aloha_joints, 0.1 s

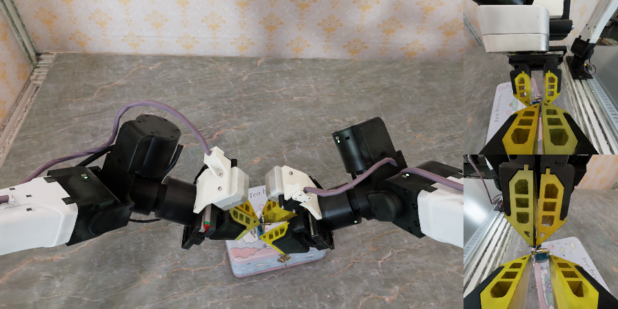R joints 30 78 45 -22 -50 -48, 202 -41 143, -7 85 -52, 100 8 1, 23. L joints -38 76 42 1 42 24, 195 -15 173, 2 -91 -42, -100 -3 0, 0. Camera -98 -19 697, 62 6 -78, 7 -100 -2
[-0.666, 1.335, 0.728, 0.013, 0.731, 0.421, 0.01, 0.520, 1.360, 0.780, -0.382, -0.878, -0.845, 0.25]

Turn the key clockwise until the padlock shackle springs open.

[-0.665, 1.337, 0.730, 0.006, 0.750, 0.426, 0.00, 0.502, 1.372, 0.801, -0.428, -0.895, -0.873, 0.00]
